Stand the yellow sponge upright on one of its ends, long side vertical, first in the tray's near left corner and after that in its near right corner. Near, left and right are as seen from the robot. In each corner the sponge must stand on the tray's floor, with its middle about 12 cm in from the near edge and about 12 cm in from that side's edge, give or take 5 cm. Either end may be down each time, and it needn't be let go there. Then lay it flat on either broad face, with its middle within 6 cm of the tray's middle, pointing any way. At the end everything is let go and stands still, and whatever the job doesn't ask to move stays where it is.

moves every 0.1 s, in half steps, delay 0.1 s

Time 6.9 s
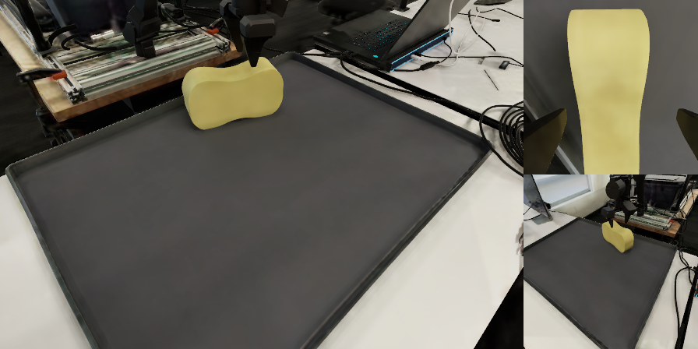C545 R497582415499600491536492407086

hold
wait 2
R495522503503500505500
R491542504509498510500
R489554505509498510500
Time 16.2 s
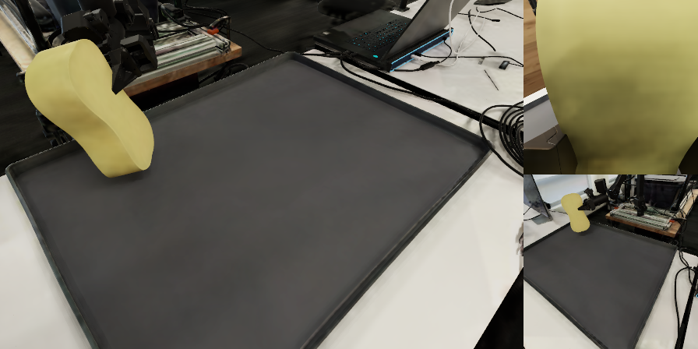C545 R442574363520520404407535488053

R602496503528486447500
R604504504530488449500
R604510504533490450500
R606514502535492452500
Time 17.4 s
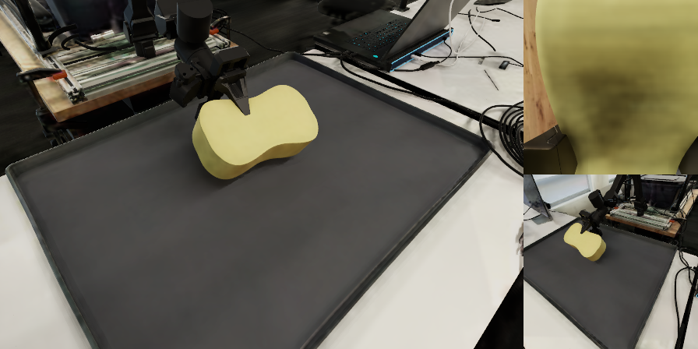C545 R500592366555547431468588534053

R527548499512502489500
R512536499505502495500
R506524499
R502508500
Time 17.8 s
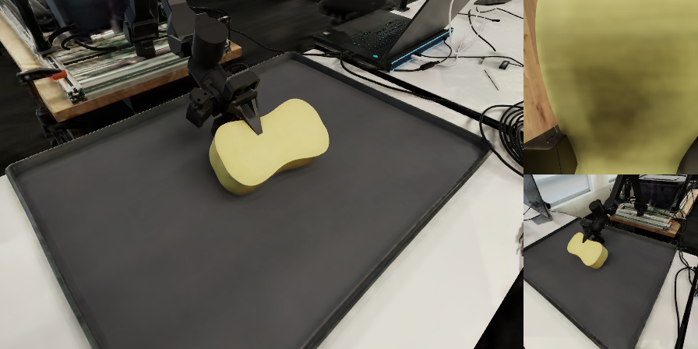C545 R503600366557548433473588539053

hold
hold
hold
R500500500502500500533
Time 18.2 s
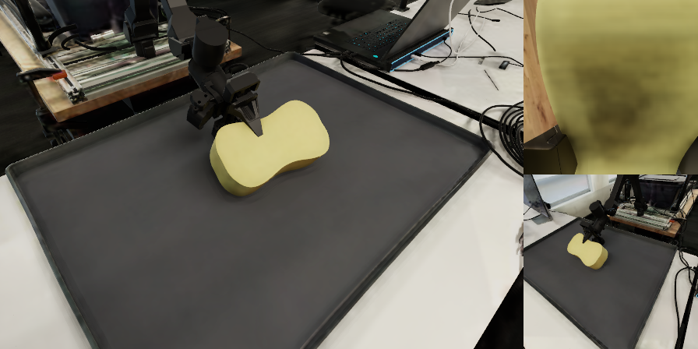C545 R503600366557547433473588539053

R500500500502500500533
R495500505505500503522
R491504513510500506500
R487510522515500511500
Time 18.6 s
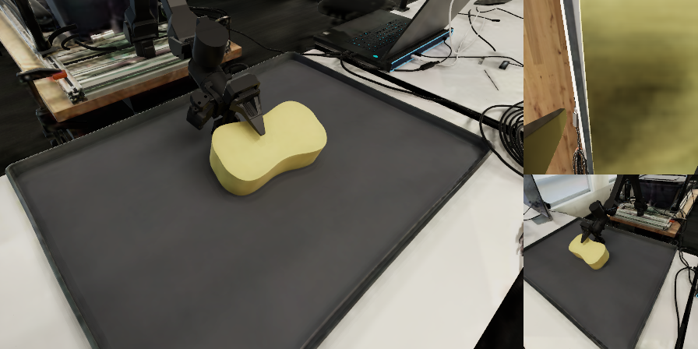C545 R502601367555551434471586542086

R482514525520500513500
R480510528520500513500
R481504530519500512500
R479500530512500505500
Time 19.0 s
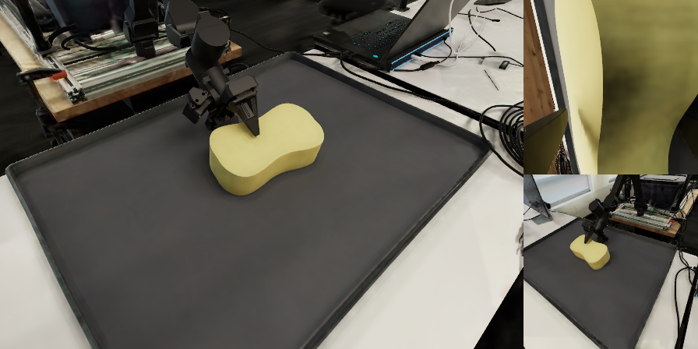C545 R498604373550564442463576553085

R480496528
R478496535
R476490537
R473464540
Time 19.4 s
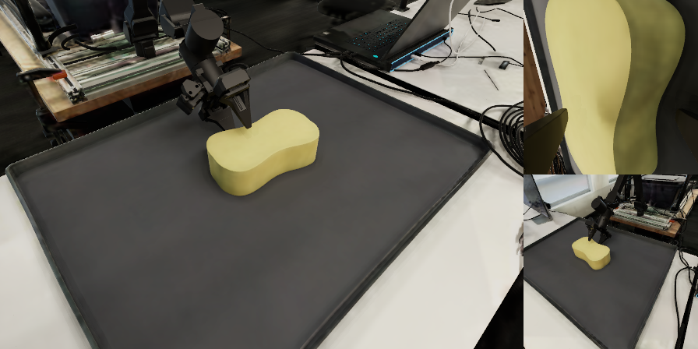C545 R494603379550566443463575554085

R471440540
R479420530
R485420522
R490434511
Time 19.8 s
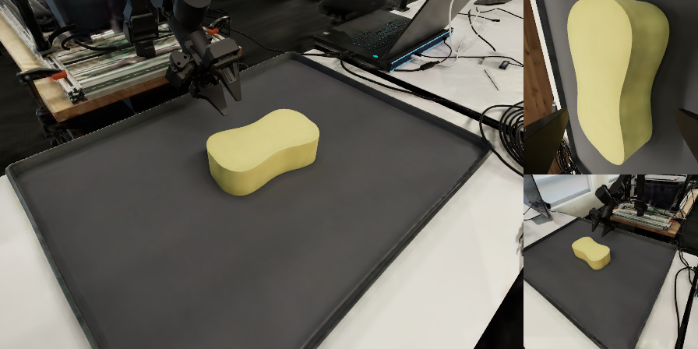C545 R490589386550566443463575554085

R496452507
R497476503
R498490500
hold
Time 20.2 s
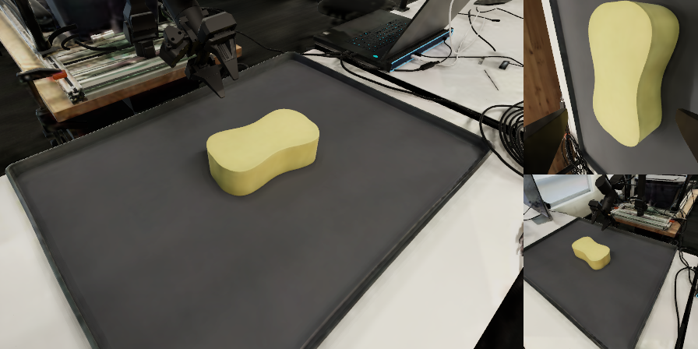C545 R489583386550565443463575554085

hold
hold
hold
hold
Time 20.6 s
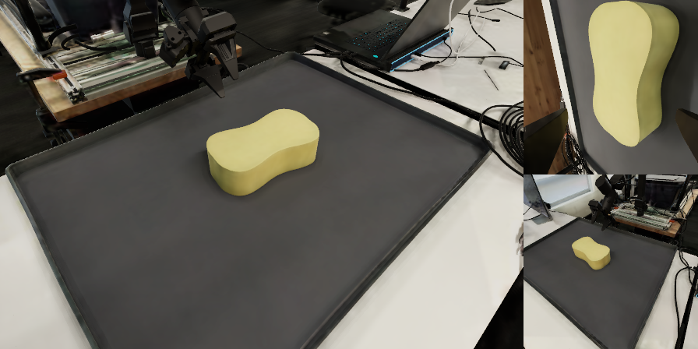C545 R489583386550565443463575554085

hold
hold
hold
hold
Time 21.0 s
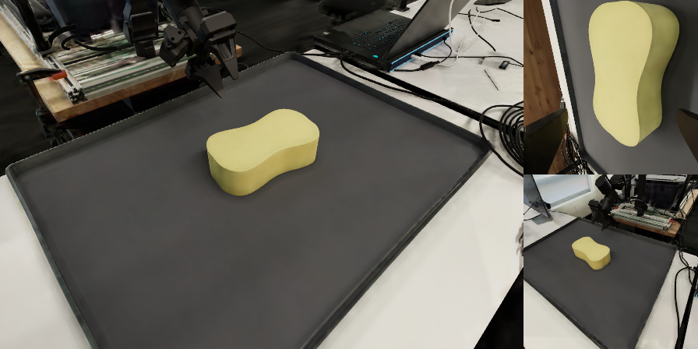C545 R489583386550565443463575554085

hold
hold
hold
hold
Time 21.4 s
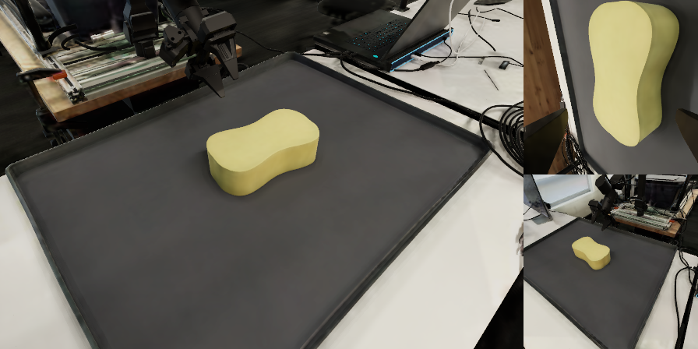C545 R489583386550565443463575554085

done
